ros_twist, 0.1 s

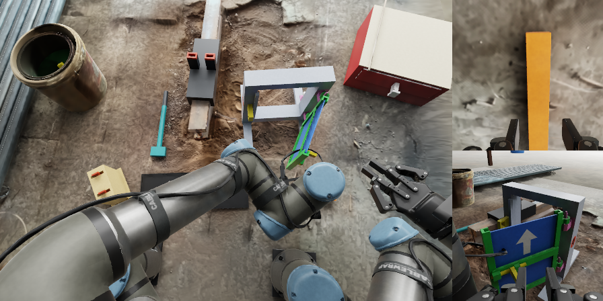R 295 -368 272, 70 62 -35, 67 -74 2, 22. L 241 -283 69, 1 -17 -98, 100 10 -1, 45. Camera 159 -57 831, 27 6 -96, 8 -100 -4

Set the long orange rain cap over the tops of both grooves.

right_twist: {linear: {x: 0.000, y: 0.000, z: 0.000}, angular: {x: 0.00, y: 0.00, z: 0.00}}
right_gripper: {position: 0.022}
left_twist: {linear: {x: 0.007, y: -0.016, z: -0.089}, angular: {x: 0.00, y: 0.00, z: 0.00}}
left_gripper: {position: 0.046}
